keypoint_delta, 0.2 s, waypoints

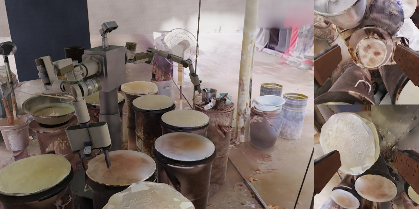R -228 578 909, 17 98 -1, -98 18 8, 83. L 384 763 2472, 33 94 7, 21 0 -98, 84. Camera 916, 0 34 94, 100 0 0

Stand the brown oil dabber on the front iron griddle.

R498500500508497500500502500 L501542494499500499500501499
